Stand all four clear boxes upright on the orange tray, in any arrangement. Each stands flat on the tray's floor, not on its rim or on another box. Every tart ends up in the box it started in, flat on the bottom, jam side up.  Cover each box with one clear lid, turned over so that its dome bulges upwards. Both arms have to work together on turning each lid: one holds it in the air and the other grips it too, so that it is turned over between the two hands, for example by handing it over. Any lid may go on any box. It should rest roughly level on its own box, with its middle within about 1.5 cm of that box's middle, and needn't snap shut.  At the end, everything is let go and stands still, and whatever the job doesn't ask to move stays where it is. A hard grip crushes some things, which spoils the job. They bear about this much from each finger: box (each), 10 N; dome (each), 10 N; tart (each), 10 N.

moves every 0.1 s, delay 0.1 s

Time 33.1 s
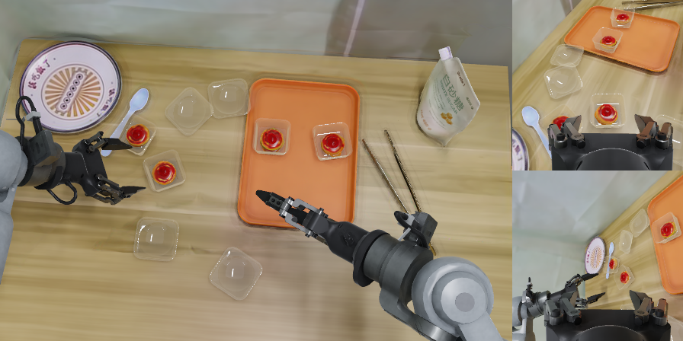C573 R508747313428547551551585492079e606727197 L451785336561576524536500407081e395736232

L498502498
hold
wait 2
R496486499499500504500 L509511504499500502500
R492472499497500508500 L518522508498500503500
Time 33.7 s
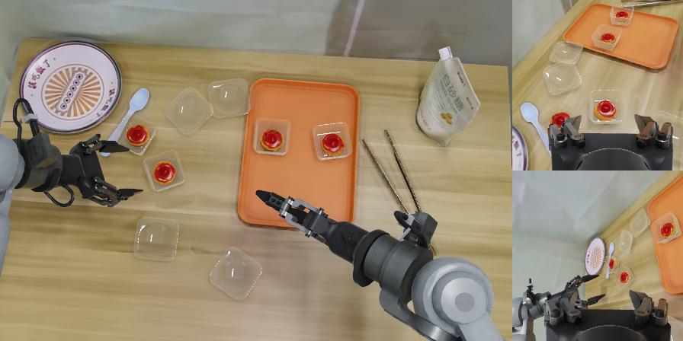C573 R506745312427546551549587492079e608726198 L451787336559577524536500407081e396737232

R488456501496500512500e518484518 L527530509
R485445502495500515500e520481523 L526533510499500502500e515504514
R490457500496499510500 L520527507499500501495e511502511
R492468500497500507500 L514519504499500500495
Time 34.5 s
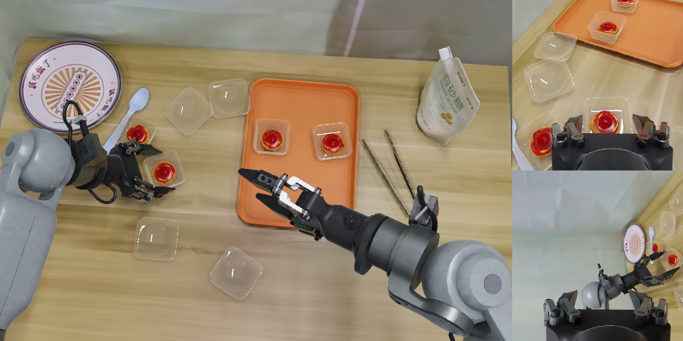C573 R500722312418532547528595484079e612722205 L463801340558578522536500407073e403739237

R501501501 L500500501500500500495
L500500501500500500495
L500500501500500500495
hold
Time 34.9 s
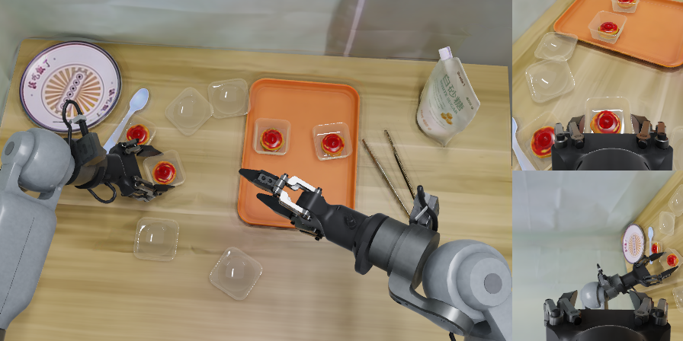C573 R500722312418532547528595484079e612721205 L463801340558578522536500407068e403739237

L500494500
L500489500
L500485501
L500485501
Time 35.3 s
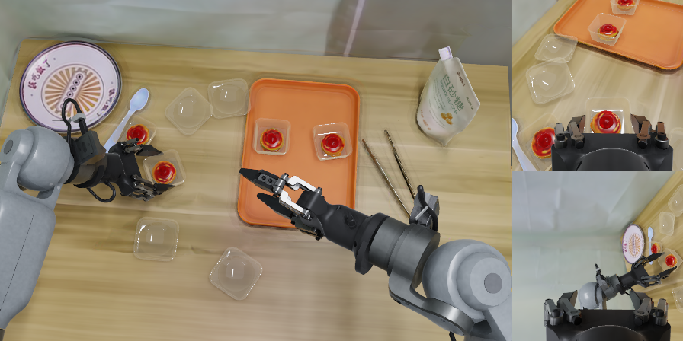C573 R500722312418532547528595484079e613721205 L463798340558579522536499407068e402738238

L500491501
Re504495502 L500496501
Re504495502
hold
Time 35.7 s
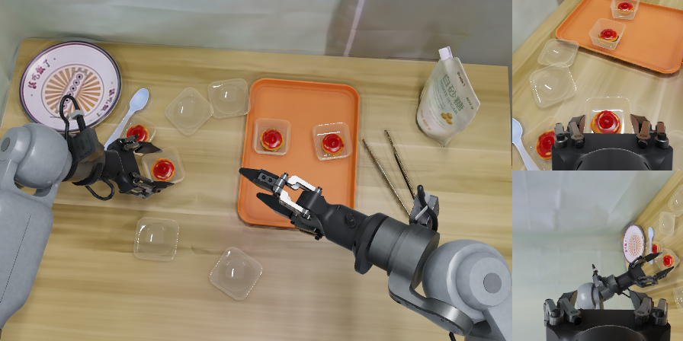C573 R500722312418533547528595484079e613721205 L463796340558579522536500407068e402738238

hold
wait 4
L514499498500502500500
L528499497500505500500
L549500494500509500500
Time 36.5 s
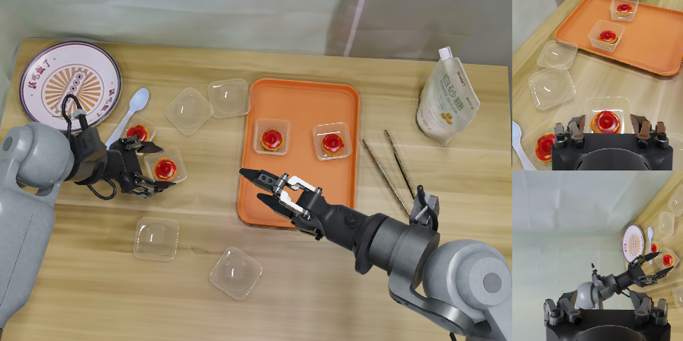C573 R500722312418532547528595484079e613720205 L468796339559578520533500406068e404739240

L559501493500510501500
L565502492500511500500
L564501492500511500500
L563502492500511501500
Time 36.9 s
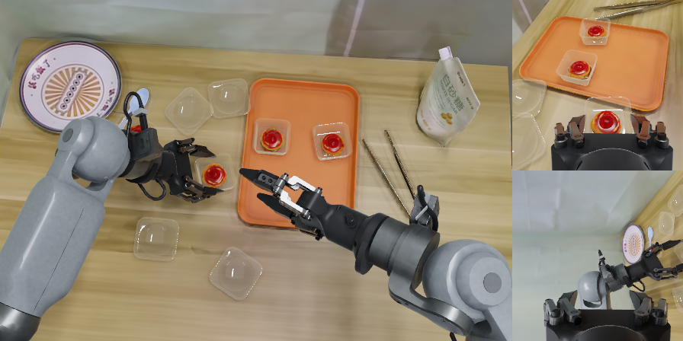C573 R500722312418532547528595484079e613720205 L493795336561578512519500402068e415740246

L564502492500511500500
L564502492499511500500
L562503492499511501500e529490529
L559502493500510501500e527487529
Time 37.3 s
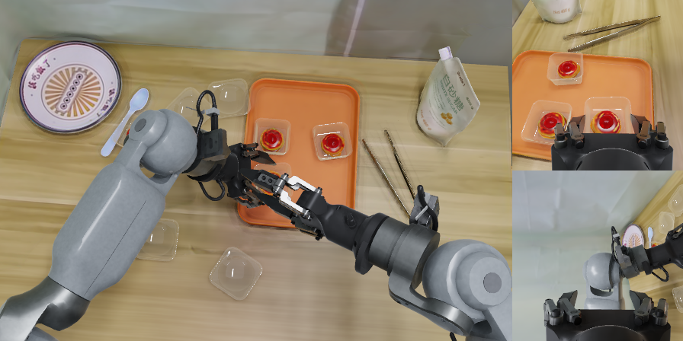C573 R500722312418532547528595484079e613720205 L520795332563578502503500400068e428738255

L553504494500509501500
L539507495500507501500
L526510497500505501500
L511515499e504493510
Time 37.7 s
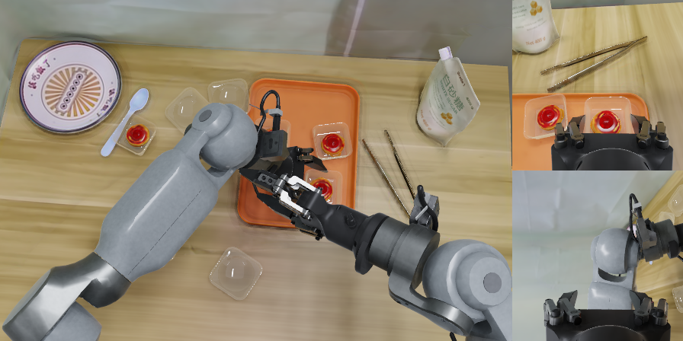C573 R500722312418532547528595484079e613720205 L537796330562578495493500400068e437735263

L504516499e498494508
L497512500500500501513
L499506500500500501513
L500502500500500500510
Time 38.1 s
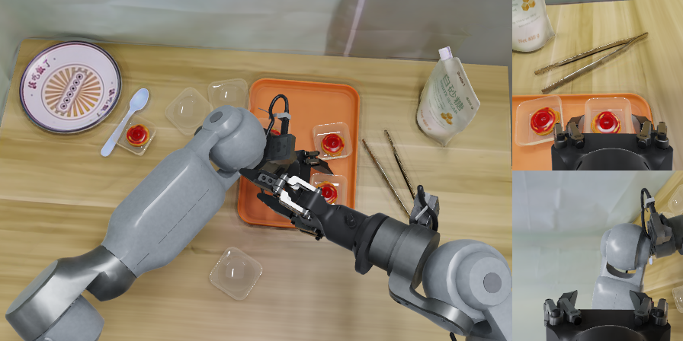C573 R500722312418532547528595484079e613720205 L538800330562578495492500400078e438733265

Le497497503
Le497498503
L498503500
hold
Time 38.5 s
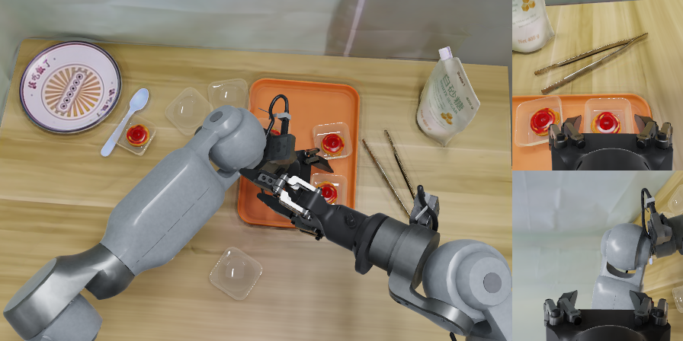C573 R500722312418532547528595484079e613720205 L538800330562578495492500400080e437733265

hold
hold
L493487500
L486474501
